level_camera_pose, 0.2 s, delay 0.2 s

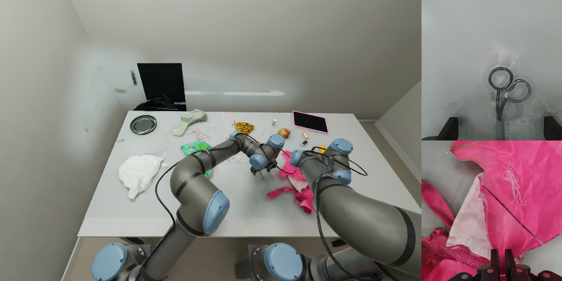R 560 896 435, -1 100 0, 67 0 74, 9. L 323 966 517, 0 100 0, 97 0 24, 88. Camera 976, 1 79 62, 100 -2 0
R640724359499600500567500574009 L581741379500600500597500524088

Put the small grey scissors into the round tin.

R640724359499600500567500574000 L581742379500600500597500524027
